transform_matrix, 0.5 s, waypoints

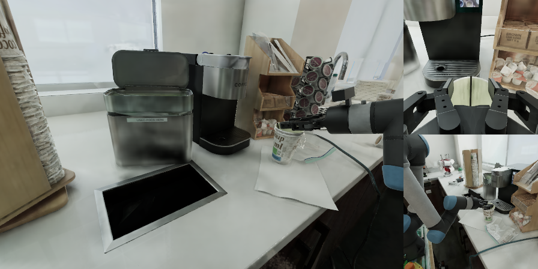R 539 -54 140, 92 9 -37, 9 -100 0, 52. Camera 267 489 332, 73 -53 -42, -57 -82 5
matrix: 0.373 0.094 0.923 0.539 0.035 -0.996 0.087 -0.054 0.927 -0.001 -0.375 0.140; gripper: 0.052

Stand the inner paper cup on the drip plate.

matrix: 0.374 0.094 0.923 0.539 0.035 -0.996 0.087 -0.054 0.927 -0.001 -0.376 0.136; gripper: 0.054
